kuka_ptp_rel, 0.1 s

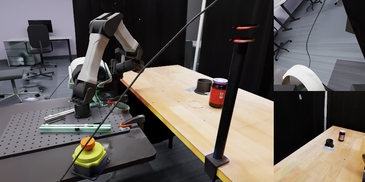R joints 36 118 74 -71 -67 -82, 144 280 75, -68 65 -35, 71 46 -53, 18. Camera 8 -718 398, 28 89 -37, 95 -30 0

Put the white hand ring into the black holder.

PTP_REL {A1 0.07, A2 -1.13, A3 -0.63, A4 1.81, A5 0.56, A6 3.54}
GRIP(0.0)
